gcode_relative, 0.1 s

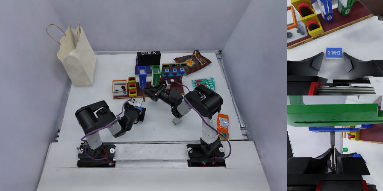R 329 27 138, 63 78 0, -1 0 -100, 12. L 256 81 19, 86 -32 -40, -35 -94 -2, 72. Camera -171 40 954, 49 0 -87, -1 -100 0

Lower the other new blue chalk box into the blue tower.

T1 G91 G1 X0.0 Y0.0 Z0.0 A0.0 B0.0 C0.0 S0.0
T2 G91 G1 X0.0 Y0.0 Z0.0 A0.0 B0.0 C0.0 S72.0
